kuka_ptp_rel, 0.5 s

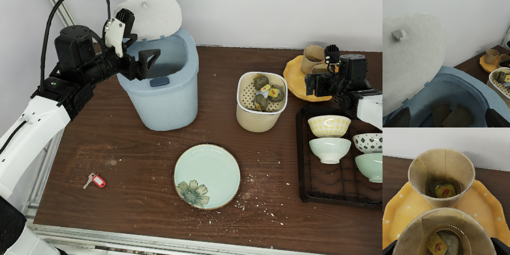R joints 6 127 87 1 -1 0, 589 -331 71, 77 9 -63, 12 -99 1, 92. L joints -18 101 91 -8 20 7, 501 180 322, 75 -60 -30, -62 -78 0, 80. Camera -2 7 862, 46 8 -89, 4 -100 -7

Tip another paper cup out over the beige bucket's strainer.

R: PTP_REL {A1 -0.03, A2 0.10, A3 0.12, A4 0.01, A5 0.32, A6 -0.21}
R: GRIP(70.5)
L: PTP_REL {A1 0.00, A2 -0.05, A3 -0.19, A4 0.14, A5 0.00, A6 0.13}
L: GRIP(81.0)
